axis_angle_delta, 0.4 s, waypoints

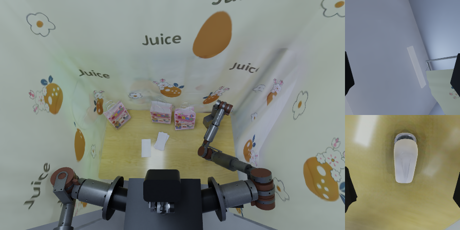R 457 -328 78, -12 -7 -99, 47 -88 1, 72. L -504 299 475, -27 -75 61, 36 -66 -66, 72. Camera 1 -24 1309, 40 0 -92, 1 -100 1

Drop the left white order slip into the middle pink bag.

right position: 0.0 0.0 0.0
left position: 4.3 -1.3 -15.3; rotation: -0.49 -0.87 0.06 26.7; gripper: 7.2
